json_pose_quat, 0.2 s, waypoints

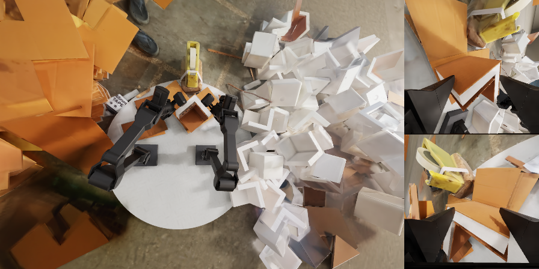R 307 -176 197, 58 28 -77, -44 -69 -58, 86. L 292 -6 198, 42 -56 -71, 36 -62 70, 86. Camera 71 -11 867, 9 -19 -98, 1 -98 19
{"right": {"position": [0.307, -0.176, 0.197], "rotation": [0.242, -0.887, 0.312, -0.239], "gripper": 0.086}, "left": {"position": [0.292, -0.006, 0.198], "rotation": [0.355, 0.890, 0.255, 0.132], "gripper": 0.086}}

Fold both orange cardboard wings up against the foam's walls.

{"right": {"position": [0.308, -0.189, 0.210], "rotation": [0.243, -0.888, 0.308, -0.239]}, "left": {"position": [0.295, 0.014, 0.210], "rotation": [0.356, 0.888, 0.257, 0.137]}}
